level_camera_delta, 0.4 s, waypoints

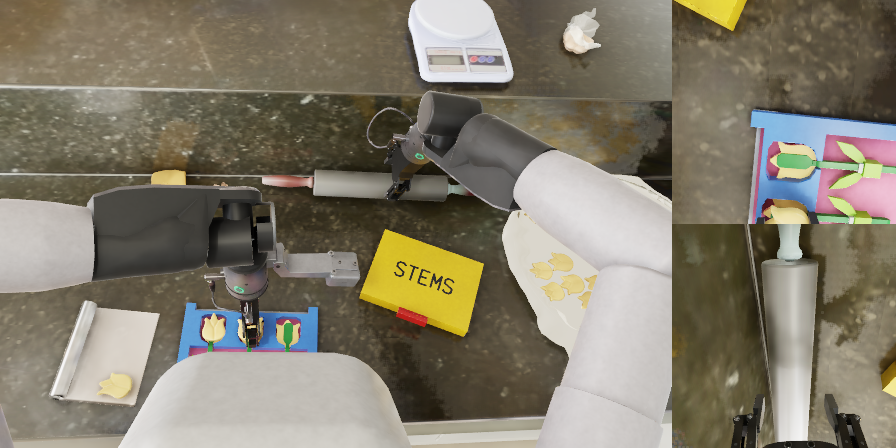R 169 765 638, -17 93 33, -2 34 -94, 57. L -60 811 359, 0 100 0, 14 0 -99, 42. Camera 846, 7 82 57, 100 -9 0

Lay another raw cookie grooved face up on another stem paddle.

R500500500500500500501 L501506501500500500515
